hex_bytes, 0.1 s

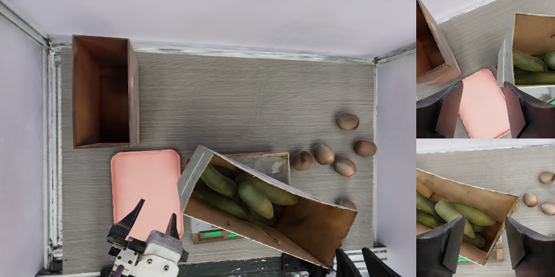R 355 423 -227, 1 41 91, 100 5 -3, 54. L -15 438 -131, 38 51 77, 90 -1 -43, 56. Camera 852, 17 99 -1, 99 -17 0

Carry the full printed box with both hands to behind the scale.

7E68138097CB81181A60D81883F8527E281280E5F0
